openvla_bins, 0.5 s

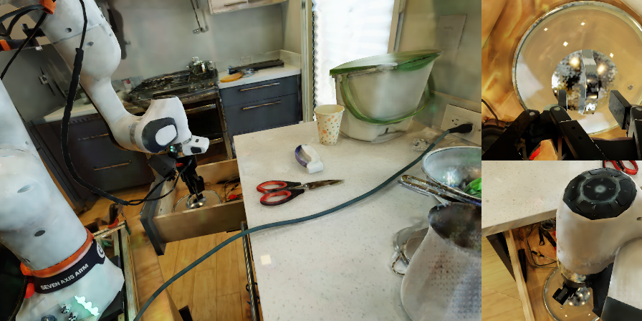R -157 116 823, 16 86 49, -63 -30 72, 45. Camera 373, -16 -86 -49

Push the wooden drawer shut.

92 73 102 128 136 133 115
